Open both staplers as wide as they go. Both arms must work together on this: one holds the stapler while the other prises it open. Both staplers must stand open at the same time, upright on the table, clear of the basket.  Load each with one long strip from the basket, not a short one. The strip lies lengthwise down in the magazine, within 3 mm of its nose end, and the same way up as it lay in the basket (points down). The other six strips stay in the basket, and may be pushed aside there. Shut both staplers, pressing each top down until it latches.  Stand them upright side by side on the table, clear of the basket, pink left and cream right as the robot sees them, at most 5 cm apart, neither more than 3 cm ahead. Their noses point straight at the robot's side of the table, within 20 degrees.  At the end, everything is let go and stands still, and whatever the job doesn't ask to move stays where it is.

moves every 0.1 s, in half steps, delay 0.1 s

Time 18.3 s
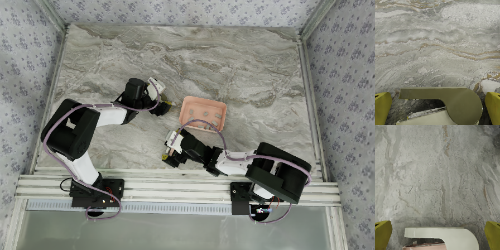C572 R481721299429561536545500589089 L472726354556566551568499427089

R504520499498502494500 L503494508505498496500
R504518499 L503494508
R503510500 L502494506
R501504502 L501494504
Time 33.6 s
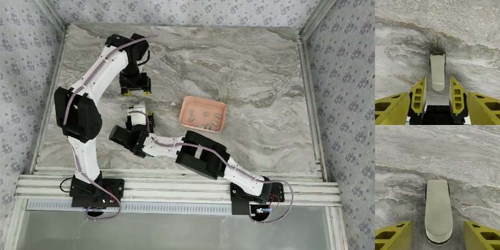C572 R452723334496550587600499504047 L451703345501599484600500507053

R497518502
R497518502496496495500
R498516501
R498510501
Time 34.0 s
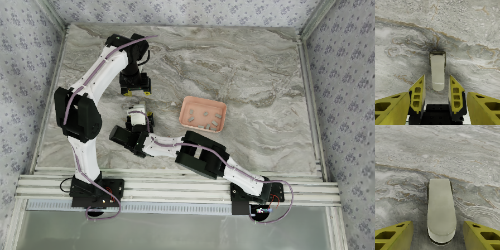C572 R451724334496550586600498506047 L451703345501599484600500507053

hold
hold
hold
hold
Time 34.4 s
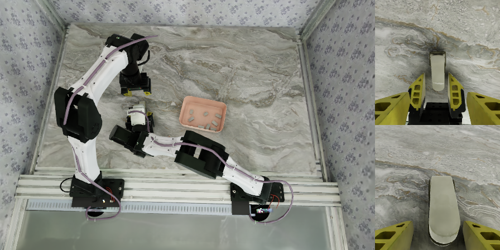C572 R451725334495551586600498506047 L451703345501599484600500507053

hold
R503502500500502500460
R503502500500502500460
R503502500500502500475
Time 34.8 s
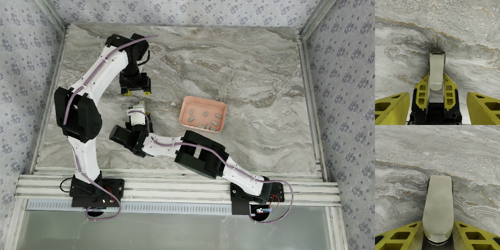C572 R451725335495551586600498506026 L451703345501599484600500507053

R504502499500502500475
R504502499500500500475
hold
R504502499
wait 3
R504502499
hold
hold
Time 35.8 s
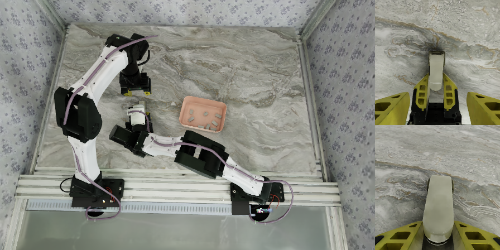C572 R451725335495551586600499506026 L451703345501599484600500507053

R503502498
R503502498
R503502498
R503502498
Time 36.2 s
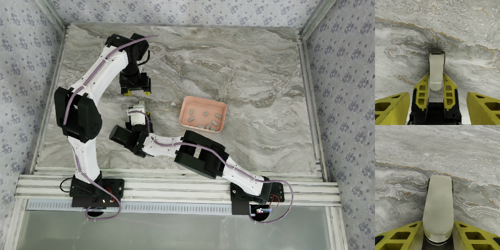C572 R451724335495550586600499506026 L451703345501599484600500507053

R503502498
R504492495
R504480489
R501468462498492497490
R495456438499486498490
R487452411500476500490 L501488482497494500500
R471450391501466504490 L502478463496486498500
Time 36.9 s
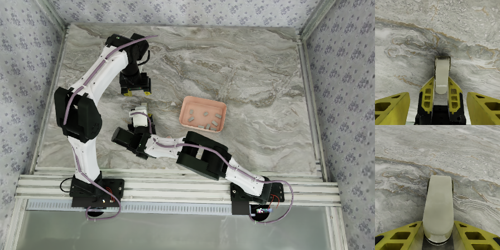C572 R454724331495552585600496508026 L451703345501599484600500507053

R466450387502458509490 L505472415488472494500
R465450396503456513490 L504468371481458492500
R470452409505454516490 L506468344479450489500
R471454414503452518490 L510474346482444486500
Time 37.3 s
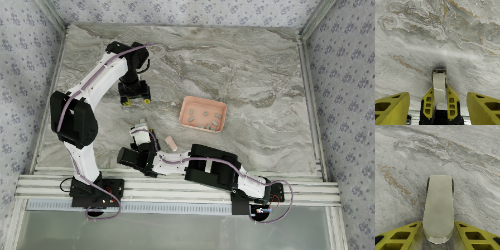C572 R456724313481555582596492528026 L451703332502597476598503519053

R472458418505450519490 L508506353482444486500
R472462418503450518490 L507532361479446486500
R470472438503460518490 L514548391479456486500
R469482456503472518490 L522552420479468483500
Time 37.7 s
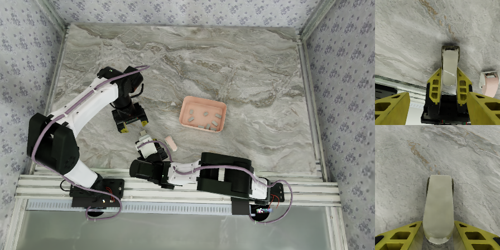C572 R459724301464555576588493547026 L450706308511594467591504541053

R470492470502482516490 L527540456484478482500
R475500474500486513490 L525526470489486483500
R475500474500488510490 L519510483492490486500
R475500474498488507490 L511504481493494490500
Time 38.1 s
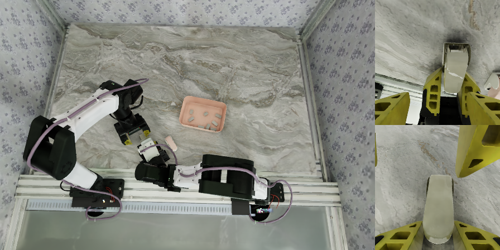C572 R459724300458552574586496551026 L453712301519591462587502549053

R476500476498490504490 L505502481494496495500
R476500478498490504490 L501502479492496496500
R479500479500490503490 L499502478490496497500
R479500479500490503490 L500500477490496497500
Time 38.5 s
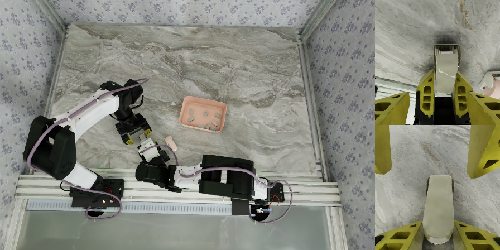C572 R458724299456551574585497553026 L454713301522590463586500550053

R481500482500492503490 L498498481493496498500
R487500493 L497498487
R492500499 L500496493
R494500502 L499494498
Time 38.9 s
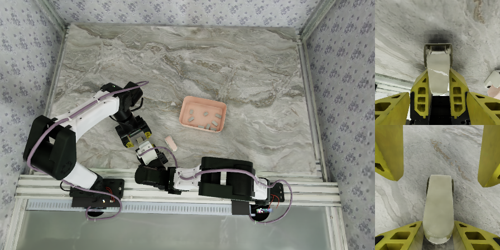C572 R456724296453551572583498556026 L454713299523588460586501552053

R497500502 L500494500
L498494501
L497494500
L497496500
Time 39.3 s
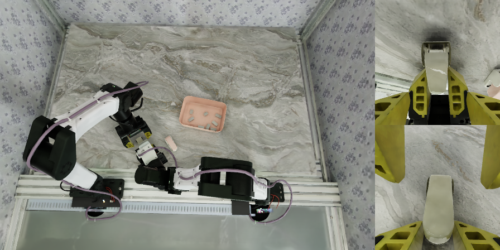C572 R456724296452551572583499556026 L454713299524589460586500552053

hold
hold
hold
hold
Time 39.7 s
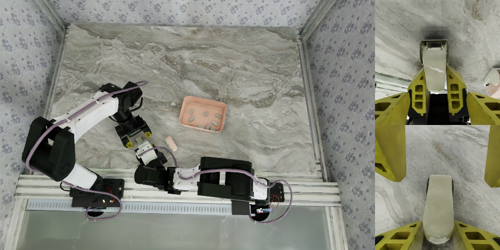C572 R456724296452551572583499556026 L454713299524589460585500552053

hold
L502508493496494501500
L506514488494490499500
R501502502 L509520485494486499500
L514520495498484497500
L516514505502486493500
L519514511505492494500
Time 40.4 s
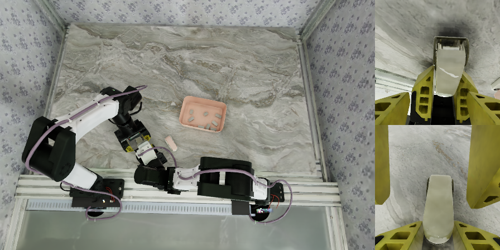C572 R455724296452551572583499556026 L453715295525587457582505557053

L519516511505494494500
L516520511506496495500
L515518509505498496500
L513514510505498496500
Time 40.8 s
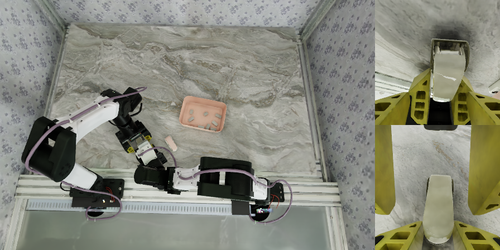C572 R455724296452551572583499556026 L454717295527587458581504559053

L513510510505500496500
L510510510
L509508508
L509508508
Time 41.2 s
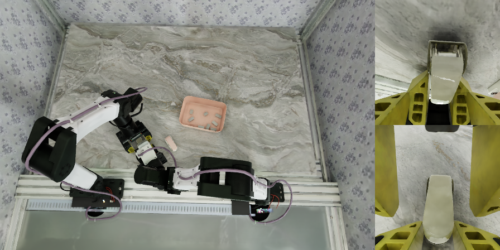C572 R455724296452551572583499556026 L455717296527587459581503559053

L508508507
L505506504
L503506500
L502506499
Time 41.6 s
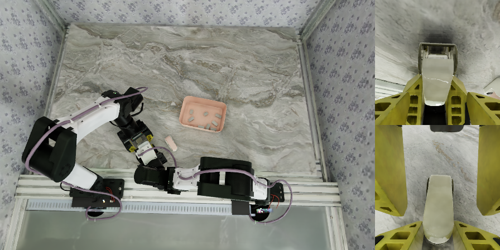C572 R455724296452551572583499556026 L456718297529587461581500559053

L499504498
L499504498
hold
hold
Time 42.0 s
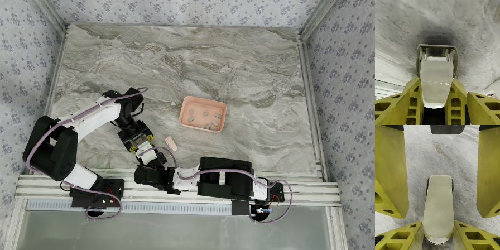C572 R455724296452551572583499556026 L456718296528587460581501559053

hold
L500500500500500500468
L500500500500500500468
L500500500500498500484
hold
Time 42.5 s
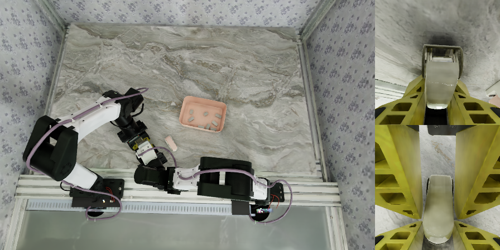C572 R456724296453551572583498556026 L455718296528587459581502559023

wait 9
R504518492 L501484502495500494500
R509534485 L500468503489500489500
R509534485 L499458506490500490500
R512534486 L497450510491500492500
R515532486496498495490 L497450515496500495500
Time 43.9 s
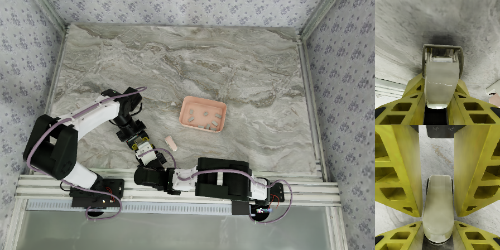C572 R455724297452547574584500554026 L454717296529586457581502559023

R517532487495498494490 L495450519500502497500
R519534485494498492490 L493456520504502499500
R519534485494496492490 L491460525508504501500
R519534485494496492490 L486462528512504503500
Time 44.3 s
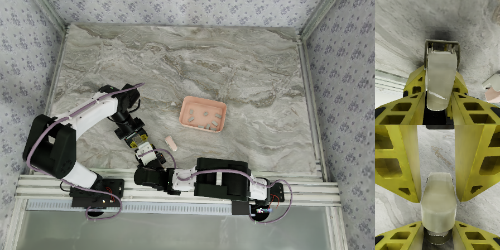C572 R454724297452546574584501554026 L454714298529585457580503560023

R519532485494496489490 L483464533514504505500
R516532485494496489490 L477468538518504507500
R516532485496496488490 L472472542519504508500
R516532485496496488490 L468476547523506510500
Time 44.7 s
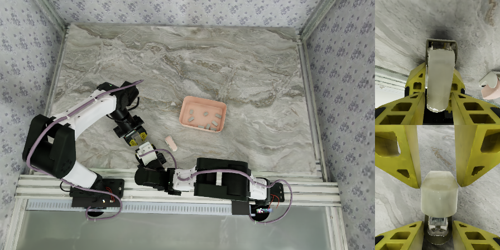C572 R455724297451546574584502554026 L453712299529586457579504561023

R517532487495496486490 L465480552524508512500
R516532485495496486490 L463486557525508513500
R516532485495496486490 L459492562529508515500
R516532485495496486490 L454500565531510517500
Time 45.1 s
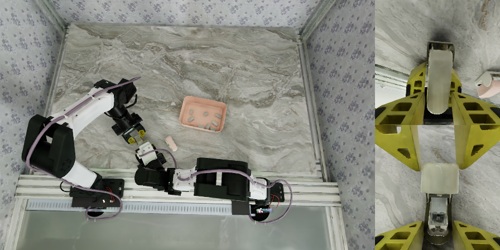C572 R455724297452546574585503553026 L452711302529587459578503563023

R516532485495496486490 L453508567532510518500
R516532485495494486490 L453514567530512520500
R516532485496494485490 L453518564530512520500
R516530485496494485490 L459514555527512519500
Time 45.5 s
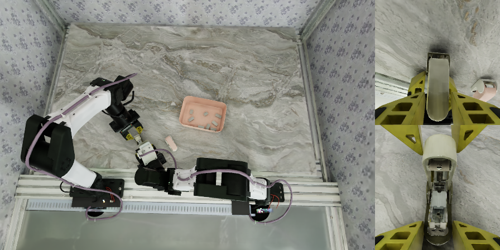C572 R455724297452546574585503553026 L449712306528589465577501564022

R514524489496494485490 L461516551525512519500
R514518492496494485490 L464516545522512519500
R513518490497494487490 L466516541521512517500
R511512494497494487490 L467516538519514518500
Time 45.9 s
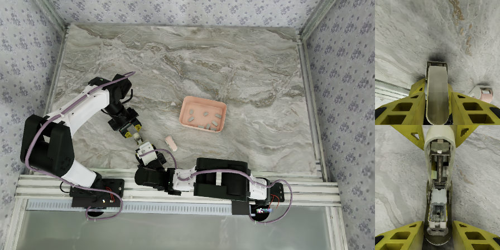C572 R455724297452546574585503553026 L448713308526591468577500564022

R509506495496496488490 L468516537518514517500
R508502497496496488490 L470516533518514517500
R507496500496494488490 L472514532517512515500
R507496500496494488490 L477512526511512511500
